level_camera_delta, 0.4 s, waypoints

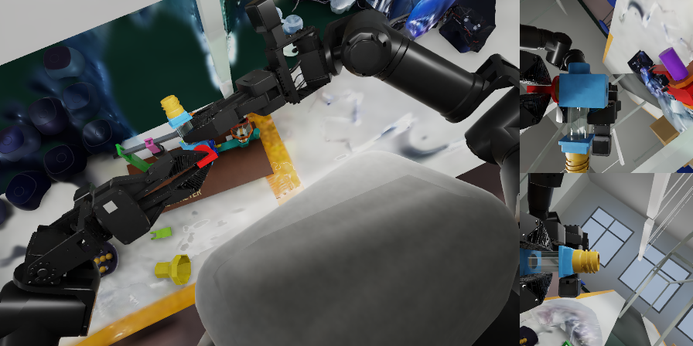R -114 521 169, -82 -8 -56, -41 77 49, 24. L -86 508 124, 82 8 56, -40 -63 67, 8. Camera 873, 0 98 20, 100 0 0

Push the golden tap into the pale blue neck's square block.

R500500501500500500476 L498504503500500500492
